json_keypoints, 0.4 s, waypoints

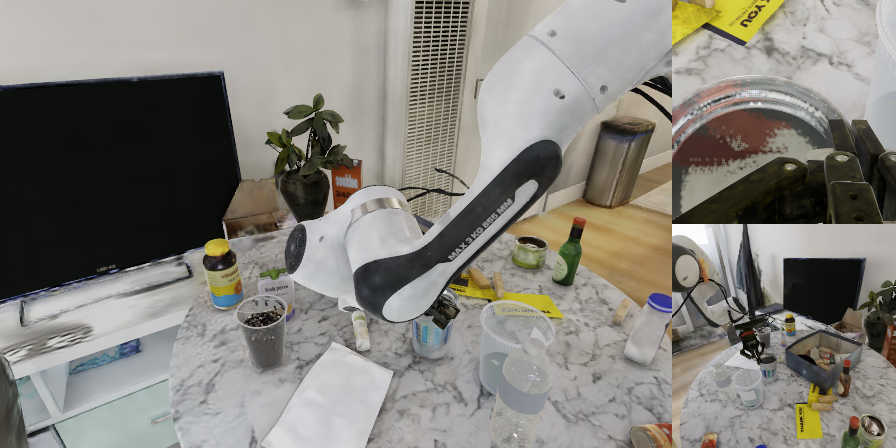R 532 87 130, -28 -76 -58, -94 35 -1, 7. Camera 267 612 584, 65 -61 -44, -69 -72 -2
{"arm": {"points": [565.2, 178.5, 199.3, 544.0, 82.0, 129.8, 519.1, 91.3, 129.6]}}

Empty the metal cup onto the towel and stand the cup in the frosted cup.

{"arm": {"points": [566.2, 178.5, 234.7, 541.2, 82.6, 166.3, 522.4, 89.5, 166.3]}}
